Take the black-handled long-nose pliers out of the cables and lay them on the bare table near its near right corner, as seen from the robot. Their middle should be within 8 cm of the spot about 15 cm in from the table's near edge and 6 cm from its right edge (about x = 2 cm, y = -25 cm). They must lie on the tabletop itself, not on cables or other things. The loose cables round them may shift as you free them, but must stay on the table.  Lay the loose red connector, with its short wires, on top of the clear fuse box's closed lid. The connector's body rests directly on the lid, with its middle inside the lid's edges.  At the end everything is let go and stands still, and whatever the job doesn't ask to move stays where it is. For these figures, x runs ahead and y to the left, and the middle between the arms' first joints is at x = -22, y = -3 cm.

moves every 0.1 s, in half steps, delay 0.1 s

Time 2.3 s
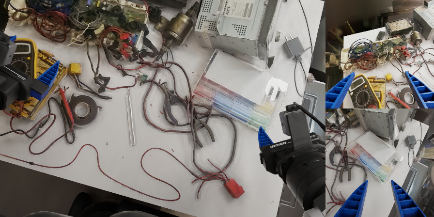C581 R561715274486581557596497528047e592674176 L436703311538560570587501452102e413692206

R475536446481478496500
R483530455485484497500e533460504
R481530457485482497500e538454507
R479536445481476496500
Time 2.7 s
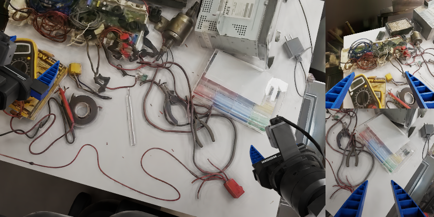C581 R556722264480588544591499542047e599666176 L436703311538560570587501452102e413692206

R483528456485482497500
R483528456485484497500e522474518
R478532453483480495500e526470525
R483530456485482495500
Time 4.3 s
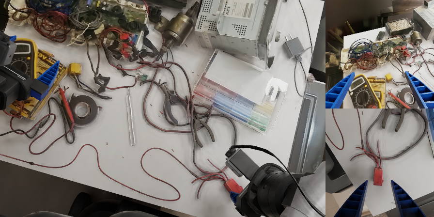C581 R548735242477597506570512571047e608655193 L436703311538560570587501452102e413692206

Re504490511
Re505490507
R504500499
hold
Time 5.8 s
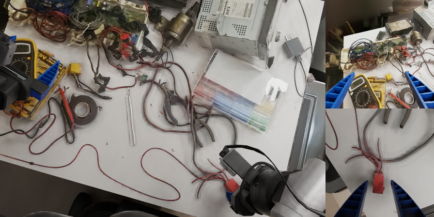C581 R546743243477597506570512570047e607657196 L436703311538560570587501452102e413692206

R494514499
R494514499e500500508
R494514499e502498508
R498510500
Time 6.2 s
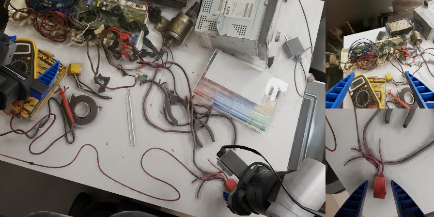C581 R545746243477597506570513570047e606658197 L436703311538560570587501452102e413692206

R498504500
hold
hold
hold
R498500500500500502460
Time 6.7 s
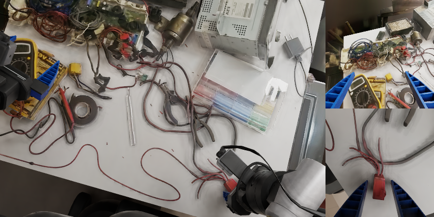C581 R545746242477597506570513570047e606658197 L436703311538560570587501452102e413692206

R498500500500500500460
R502500500500500500468
R502500500500500500477
R500500500500500500477
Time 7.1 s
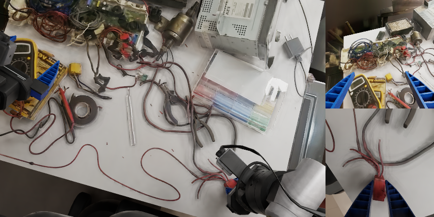C581 R544746243476597506570513570023e606658197 L436703311538560570587501452102e413692206

R500500500500500500477
R500480500
R500460500
R502432512
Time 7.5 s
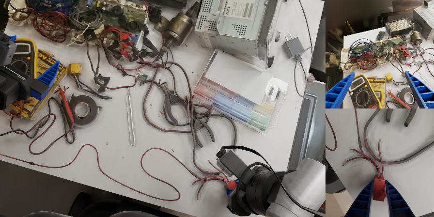C581 R544743242476597505570513570023e607656198 L436703311538560570587501452102e413692206

R504416520
R504444522
R501480514e506482511
Re504490507
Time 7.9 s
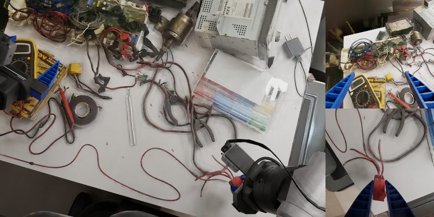C581 R545733245477597506570513570023e609651200 L436703311538560570587501452102e413692206

hold
hold
hold
R504496528500502500490
R511492557500506500490
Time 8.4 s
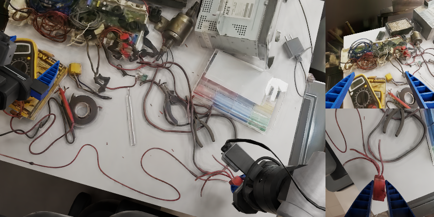C581 R545732245476597505570514570024e609650202 L436703311538560570587501452102e413692206

R518490578502506500490
R513494555
R513494555502506500490e497484535
R513492565500506500490e495482544
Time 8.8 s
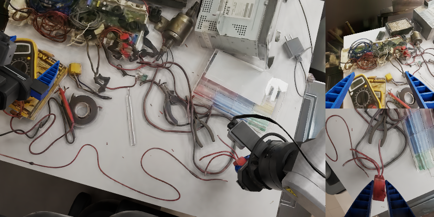C581 R547731257476597506573514567024e608651208 L436703311538560570587501452102e413692206

R522490579502506498490
R512494551
R510496551502504500490
R513496563500506500490
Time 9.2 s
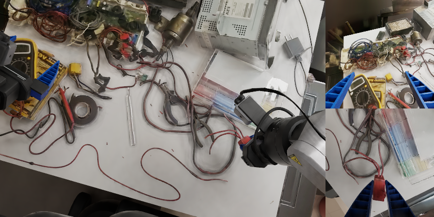C581 R551730269477597507575513565024e606649216 L436703311538560570587501452102e413692206

R517492576502508500490e485486548
R510494549e495478534
R514500548502502498490
R516506558500504500490
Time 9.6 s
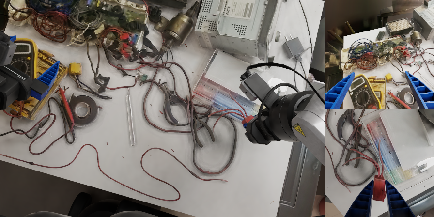C581 R553729280478597508578513562023e604648223 L436703311538560570587501452102e413692206

R514504560
R512508549500504500490
R509510543e482494532
R506512538500502500490e484490530
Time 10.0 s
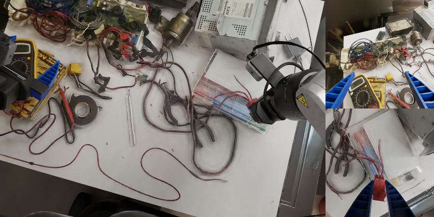C581 R556731290477597509579513560023e601649228 L436703311538560570587501452102e413692206

R507506523
R505510513
R503514514
R503514514
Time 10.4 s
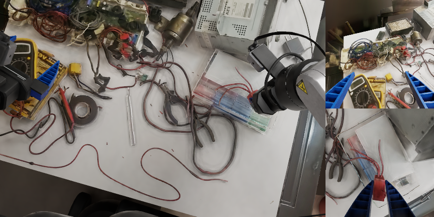C581 R557733294477597509580513559023e598648231 L436703311538560570587501452102e413692206

R500510512
R502510508
R501512504e496494509
R501514504e498494509
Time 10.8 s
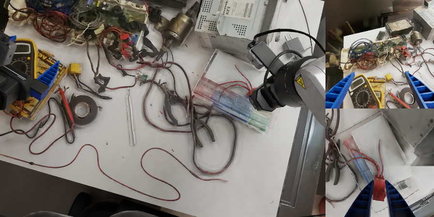C581 R556735296477597510579513559023e597649233 L436703311538560570587501452102e413692206

R505514503
R503508504
R500504502
hold
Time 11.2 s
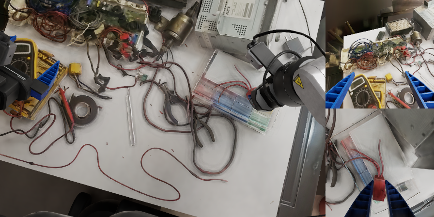C581 R557737296477597509580513559023e597648233 L436703311538560570587501452102e413692206

hold
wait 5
R500500500500502500519
R500500500500502500519
R500500500500500500517
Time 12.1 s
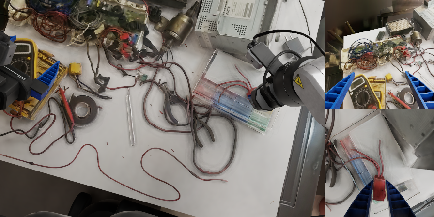C581 R557737297477597510580513559032e596649233 L436703311538560570587501452102e413692206

hold
hold
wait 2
R493468493500502498500
R487438488
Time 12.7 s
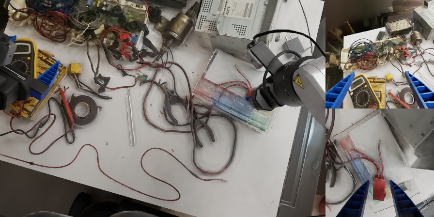C581 R557735295478597509580513558042e597648233 L436703311538560570587501452102e413692206

R471452477505502495500
R456484464507506495500
R440504447505504495500
R466504464
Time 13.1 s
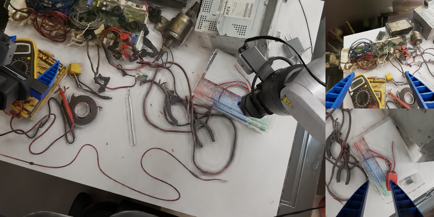C581 R549729290483597514584507554042e599645232 L436703311538560570587501452102e413692206

R464504464501502496500
R459508459503508493500
R443510450503504495500
R462508465e492496512
